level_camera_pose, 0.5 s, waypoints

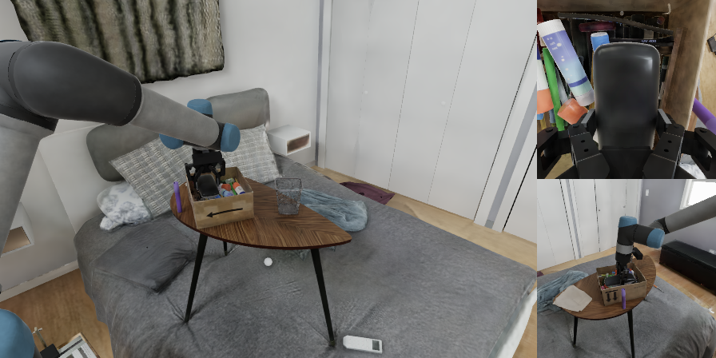R -225 485 964, -4 99 13, -94 0 -33, 63. Camera 586, -1 44 90, 100 1 0
R444621491496599513406500467063

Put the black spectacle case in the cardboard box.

R444623491496599513406500467023
